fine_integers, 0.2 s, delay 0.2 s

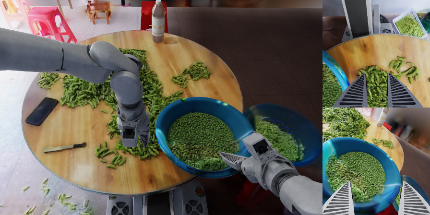R 363 -259 231, 76 2 -65, 34 -86 37, 119. L 416 80 153, 1 -1 -100, 4 100 -1, 51. Camera 37 20 825, 63 -4 -77, -3 -100 3
36273,-25905,23096,25939,7155,11953,11856,41572,8012,15275,651,31309,-133,5073

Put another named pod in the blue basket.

36273,-25905,23096,25939,7155,11953,11858,40539,12692,11022,2779,31303,3,5208
